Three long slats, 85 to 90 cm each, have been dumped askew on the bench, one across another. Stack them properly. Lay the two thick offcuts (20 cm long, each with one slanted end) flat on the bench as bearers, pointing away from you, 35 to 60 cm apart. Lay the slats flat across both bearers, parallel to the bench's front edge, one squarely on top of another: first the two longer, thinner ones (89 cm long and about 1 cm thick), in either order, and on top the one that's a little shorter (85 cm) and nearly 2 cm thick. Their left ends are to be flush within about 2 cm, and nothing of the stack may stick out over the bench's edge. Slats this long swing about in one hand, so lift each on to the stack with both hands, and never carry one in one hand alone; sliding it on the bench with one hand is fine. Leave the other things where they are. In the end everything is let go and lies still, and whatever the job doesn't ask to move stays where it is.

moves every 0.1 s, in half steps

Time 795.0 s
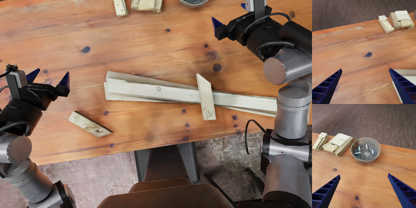C592 R555647324466557574591501541104e591626214 L407651276510559580599498489103e412636165

R499508477490502498479 L503510484493490496473
R497518456481504494479 L506520469485482493473
R494520442477504491488 L515524458482478490485
R491522435475504491500 L514526454480476490500
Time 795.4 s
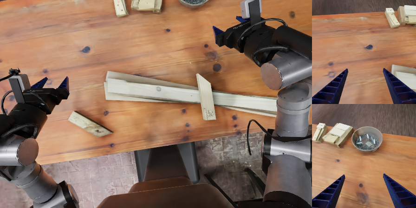C592 R554651315470569567593503538083e592626214 L408655270503568574600491504077e414637164

R491524435473506490500 L514526452478476489500
R491524435473506490500 L514526452477474491500
R491520435475504491500 L514524454479474492500
R493522435473504492500 L517524455480476490500
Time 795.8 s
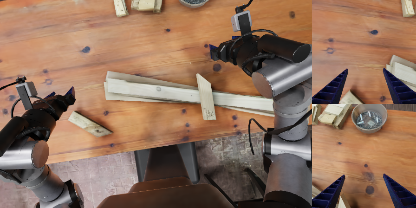C592 R553656301478582552595505532083e593624216 L410661259495579561596486526077e417639165

R491522435473504492500 L514526454478476489500e488494500
R490522437473506490500e521472517 L514526454478474489500e478490500
R491522435473506490500e527466518 L512526451477476491500
R495522434473504490500 L514526454480476490500
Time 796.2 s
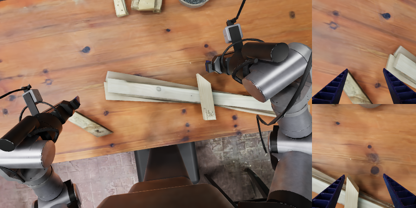C592 R552661287486592535596505526083e595620219 L413667248491589545587485546077e415638166

R491524433473504492500 L513526456480474490500e464480497
R491524435473504492500e507482518 L514526454478474489500e425456489
R491524433473504492500e518468520 L508530449475476491500
R497524436474504489500 L510532449475476491500
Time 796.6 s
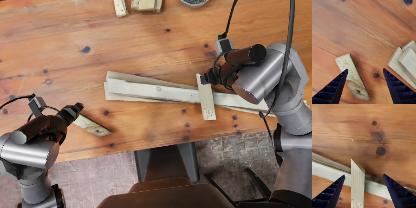C592 R550666273492598516598505521083e596616222 L416673239492595529574487565077e405632165

R495524434473504490500 L510532449477476491500e454462497
R495524436473506490500e510470520 L508530449477476491500
R501514464483504492500e513468517 L504518468485486495500
R500514469487502495500 L503518474487488495500e478480500
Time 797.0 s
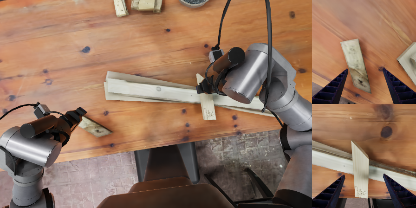C592 R549670262497600501598502518083e598611226 L418678230495599514563492577077e400627165

R497518463485504495500 L506520471487484493500e476478497
R496520458483502494500e500486512 L504520470487484493500
R497510477490502498500e509472514 L504514480491490496500
R502510488495502497500 L503514486492494498500e480480500
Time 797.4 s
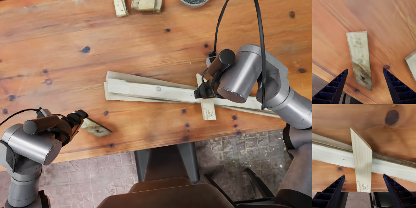C592 R548673256500600492599501515083e598609228 L419681226497600507555496583077e397625164

R499514484493500496500 L503518486495494497500e473470501
R498516481492500498500e504482509 L498516487494494499500
R498512487494502499500e510472512 L501514486494494499500
R504510493 L502512490496496497500e481476502
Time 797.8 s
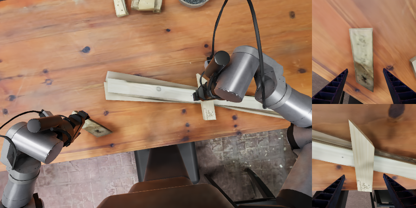C592 R548676253501599488599501515083e598606229 L420684224499600503552498585077e394621164

R500508490496500499500 L502512492496496497500e473468505
R500508490496502499500e504478511 L498510489496496501500
R500510490495502497500e505472513 L502510492496496499500
R505508495 L501508494e482476509
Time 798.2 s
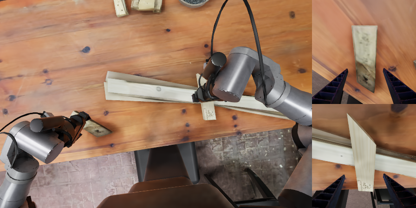C592 R548677251502599485599500514083e599603231 L420686222500600501549499587077e391618165

R501504496 L501506496e480474508
hold
hold
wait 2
R502508498 L500508502
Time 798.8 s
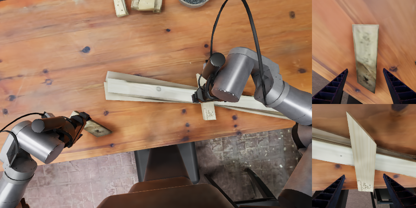C592 R548678250502599485599500514083e599603231 L420686222500600500549500587077e389615165

R502516498 L500516502498498500500
R504520499 L502520502
R502516498e505482505 L502514502e490484508
R500514498e505478507 L500512502e486480507
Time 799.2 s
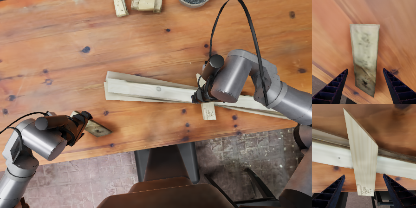C592 R548681250502599485599500514083e599602231 L420690222500600500548500587077e388614166

R504512503 L496512499
R502512500 L500514498
R500512502 L500514500
R500514500 L500514500
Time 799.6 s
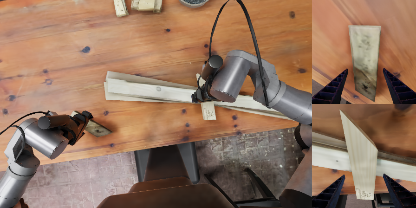C592 R548683250502599485599500514083e599602232 L420692222500600500549500587077e388614167

R500514498 L500512500e496494501
R500510498e502490502 L500508500e496492501
R500504500502500500460e503488505 L498504500500500500460
R502500502502500500460 L500502500500500500460
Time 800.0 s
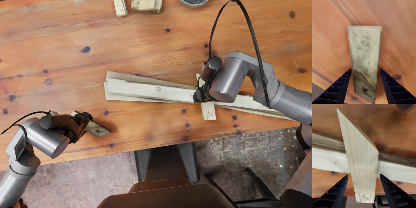C592 R549685250502599486599500514060e599601232 L420694222500600500548500587057e388613167

R500500500500500500460 L500500498500500500460
R500500500500500500460 L500500498500500500460
R500500500500500500460 L500500498500500500460
R500500500500500500460 L500500498500500500460
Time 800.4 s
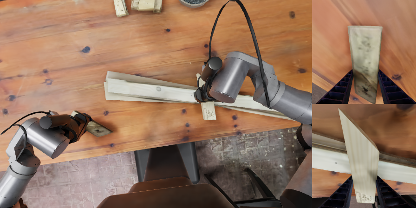C592 R548685250502599486599500514045e599601232 L420694222500600500548500587051e388613167

R500500500500500500460
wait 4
R487486493 L496490499
R476470489 L492478498500504500490
R453472482 L478476498502512500490
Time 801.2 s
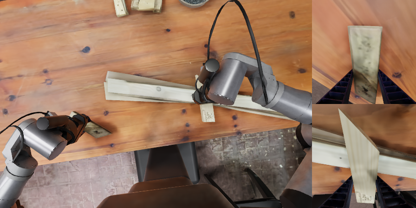C592 R545682248502599485599499513045e598601233 L418691222500600500551500586051e386611167

R439480477 L468480496502518500490
R434490472 L461486492500520500490
R438494473e459502528 L460490494500522500490
R439496471e457500530 L457496491500520500490
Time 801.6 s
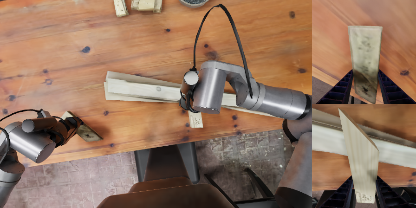C592 R532680243502599485599500513045e590603238 L411688220500600500564500577051e383604164

R436496473 L457498491500520500490
R436498473 L455498491500520502490
R438498473 L455498493500522500490
R438498473e446500524 L457500491500522500490
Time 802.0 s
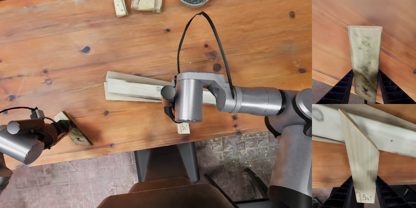C592 R519680236502599485599500513045e580606242 L402688218500600500576500565051e381598161

R438500473e444494525 L455500491500520502490
R438500475 L457500489500520500490
R438500473 L455498491502520500490
R438498473 L455500491500520500490
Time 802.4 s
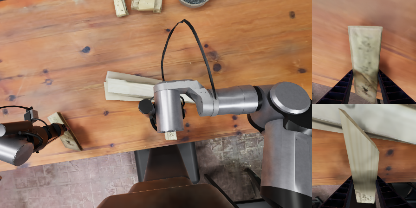C592 R506680230502599485599500513045e568607246 L394688215500600500586500551051e379593159

R438500473 L457500491500522500490
R438502473e436492512 L455500491500520500490
R440506473e436488512 L455500489500520500490
R442512476 L455502491502520502490
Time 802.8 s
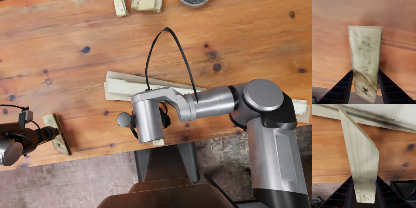C592 R494681224502599485599500514045e555607247 L385688213500600500593500536051e379589158

R442520476 L457504491500520502490
R466512487 L475502495500512500490
R475518491 L476504495500510500490
R473528490 L475506495500514500490
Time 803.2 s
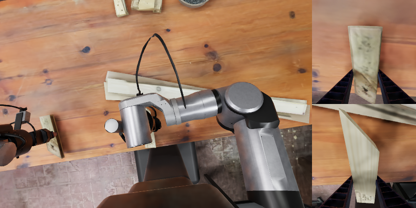C592 R486684221502599486599500514045e547609245 L379689212500600500597500524051e379588157

R470528486e469502494 L473508494500510500490
R485516493e482494500 L484504497e503508495
R494516501 L492508498500502500490
R496520499 L494510501502504500490
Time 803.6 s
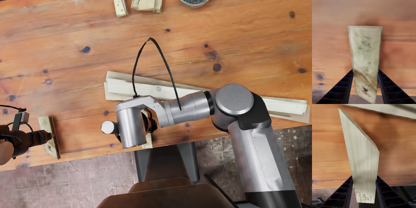C592 R483689220502599486599500514045e543609245 L376691211500600500598500520051e379589157

R495520497 L492510500
R495518497 L494508501500502500490
R496514499 L494508499
R498512500 L495506503500502500490
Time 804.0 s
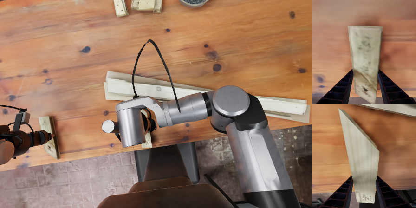C592 R482692220502599486599500514045e542611243 L375693210500600500598500519051e379590157

R496512497 L495506503
R496512497 L495506503502502500490
R496510497 L496504501
R498506500
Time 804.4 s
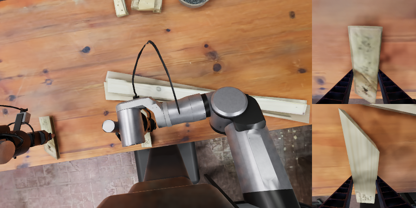C592 R482694219502599486599500514045e542612243 L375694210500600500598500518051e379591157

hold
hold
hold
R498500500500502500522 L498500502500502500522
R498500500500502500522 L498500502500502500522
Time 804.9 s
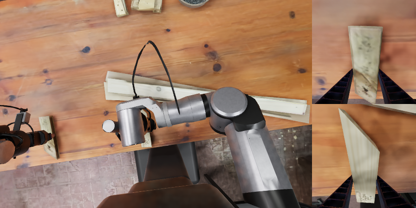C592 R482694219502599486599500513055e542612243 L374694210500600500599500517061e379591157

R498500500500500500519 L500500500500500500518
hold
hold
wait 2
R504478501 L504482501
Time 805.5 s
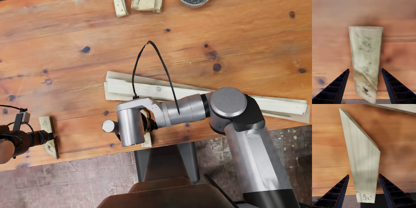C592 R482694219502599486599500513066e542611243 L375693210500600500599500517072e379590157

R508454502 L505464503
R524444505500494500500 L515454507500494500500
R540446506500488500500 L527454510498490500500
R555460509500486500505 L538462514498490500510
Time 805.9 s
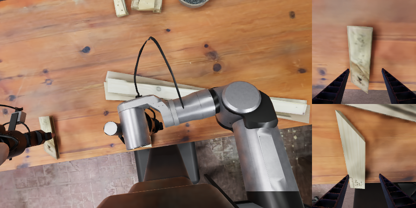C592 R488684220503599485598499518067e548607246 L379685212500600499597500523074e378585157

R562472508500484500505 L545470519500488500510
R568484508500484500500 L551480523500488498506
R566490507498482500500 L552486525500488498500
R570496506498482500500 L554492523498486498500
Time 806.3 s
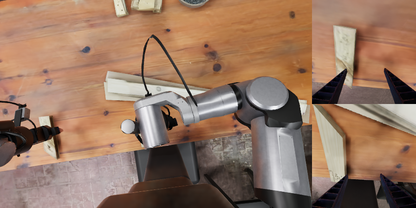C592 R502681223505599486595499530070e559604248 L389681216502600499594499533081e378586160

R570498506500484500500 L554496523498486498500
R571500504498484498500 L554498525500486498500
R570500506498484498500 L556498524500486498500
R572500507498484500500 L556498524498486498500
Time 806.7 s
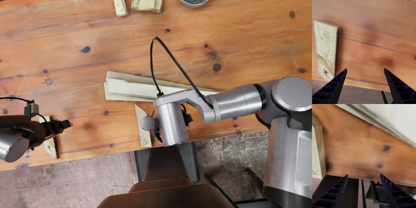C592 R517680225508599486591499541070e571600248 L400681221503600498590498544081e379592165

R570500506498484500500 L554498523498486498500e511544527
R570500506500484498500 L554498525500486498500
R570500506500484498500 L556500524500486498500
R571500504498484500500 L554500523498486500500
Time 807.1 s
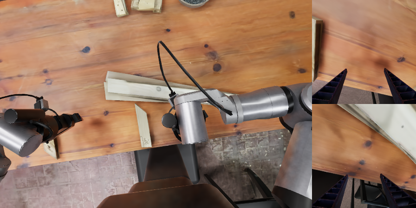C592 R531680227510599487585498552070e583596245 L412681225504600498584497555081e381601171

R571500504498484500500 L554498523498486500500
R571500504498484498500 L554498525500486498500
R570500506498484498500 L554498523500486498500
R570500506500484500500 L555498521498486498500
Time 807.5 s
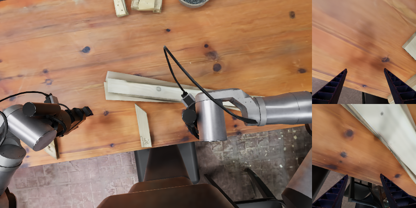C592 R546680229512599488578498562070e595590240 L423680230506600497577497564081e385607178

R570500506500484500500 L554498523498486498500e512508543
R571500504498484498500 L552500523498484498500e511502545
R570500506498486498500 L551500523498486500500
R571500504498486500500 L552500523498486500500
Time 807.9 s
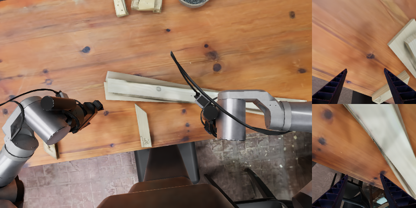C592 R560680231514598489570498571070e604583233 L435680234508600497569497572081e389610187

R571500504498484498500 L552500523500484498500
R571500504498484498500 L551500523500484498500e518502540
R568500506500484500500 L551500521498484500500e517496546
R570500506500486498500 L551500523498486500500
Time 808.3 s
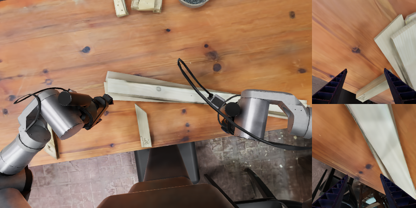C592 R575680233516598491560498580070e611576225 L446680239509600498559496580081e393613195

R571500504498486498500 L552500523498486498500
R572500507498486500500 L550500525498484500500
R572500507498486498500 L551500523498484500500e526496544
R572500507498486498500e518476461 L552500523498484498500e524490544
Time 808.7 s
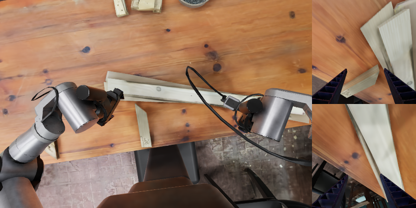C592 R589680234517598492550498587070e616569218 L457680244511599498549497587081e400615203

R570502506500486498500 L551500523500486500500
R574500509500486498500 L552500523498486500500
R570500506498484500500 L551500523498484500500
R572500507498486498500 L550500525498484500500e532494535
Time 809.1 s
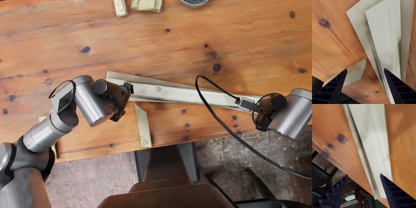C592 R603680237519598494539498592070e618564211 L468680248512599498539497592081e408616210

R572500507500486498500 L553500521498484498500e529490537
R572500507500486498500 L550500525500484498500
R575500505498488498500 L551502523498486500500
R573500505498488498500 L552502523498484500500
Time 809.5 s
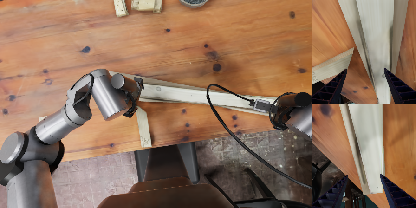C592 R618681239520598496527498596070e619560207 L480680253514599498528498596081e415616216

R575500505498486498500 L550502525498484500500
R545500501498492500500 L528502514500492500500e518488520
R538502502500496498500 L522502513500492500500e513486517
R540504504500492500500 L526504513500490500500
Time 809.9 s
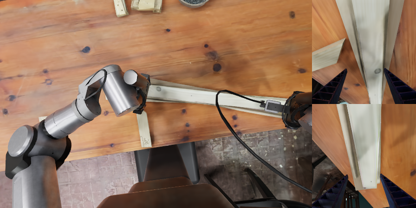C592 R628681240521598498520498598070e619559205 L487681256514599499520498598081e421615220

R547504501498492498500 L532504513498490500500
R529502500 L516504509498494500500
R521506498500496500500 L511506508500496500500
R518508500 L511508508500494500500
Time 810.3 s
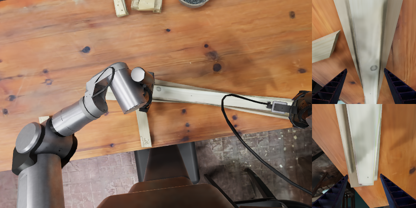C592 R634682241521598499515498599070e620559205 L491682258515599499516499599082e425615222

R521508498498498500500 L513508507
R514508501 L509508506500496500500e506492509
R515508499500498500500 L507506506e504490509
R513506498 L505504505
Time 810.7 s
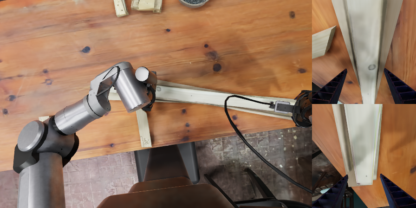C592 R637683241521598499514498599070e620560205 L493683259515599499514498599081e426615223

R511506496500498500500 L505506505500496500500
R510506500500496500500 L507506504
R511506498 L505506503
R505502497 L502504502
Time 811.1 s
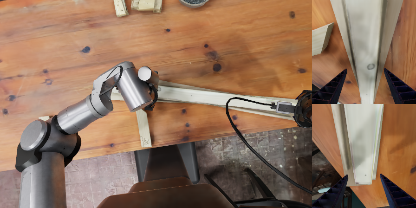C592 R639684242522598500511498599070e620560205 L495684259516599500513498599081e428615223

R501502496 L498500502
hold
hold
R502508498 L501508504
R502514498 L503516505
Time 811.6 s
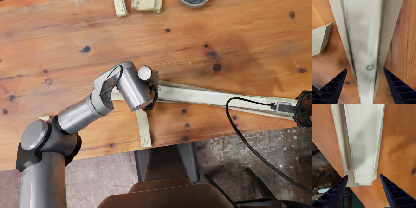C592 R639685241521598499512498599070e620561206 L495685260516599500512498599082e428615223

R504516499 L504518503
R504514501 L500516500
R502512500 L498516498
R502510500 L500514498
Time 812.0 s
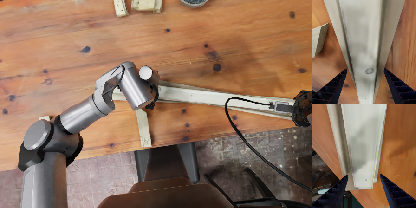C592 R639688242521598499512498599070e620563207 L495688260515599500512498599082e429616223

R502510498 L500514498
R502510498 L498514498
R500508498 L498512498
R500504500500500498460 L500506498498500500460
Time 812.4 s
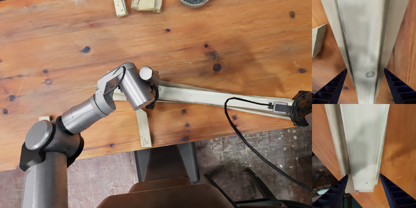C592 R639690242522598500512498599064e620564207 L495690260515599500512498599075e429617222

R500500500500500498460 L500504498498500500460
R498500498498500500460 L500502498500498500460
R498500500498500500460 L500500498500498500460
R498500500500500500460 L500500500500500500460
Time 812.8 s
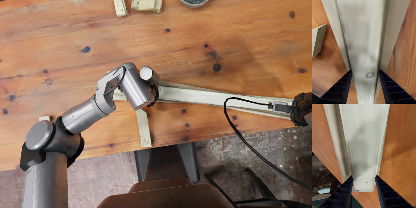C592 R640690241522597499512498599046e620564207 L495690260515599500512498599057e429617222

R498500500500500500460 L500500500500500500460
hold
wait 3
R488482500 L488482498
R478464500 L479464494
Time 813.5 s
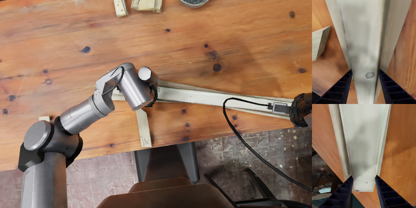C592 R638687241522597498512499599046e620563207 L494688259515599499512499599057e427616222

R458466504 L461464492500498498490
R444476503502498500490 L446474487
R434486501500496502490 L436486483500496500490
R436490501 L438488483
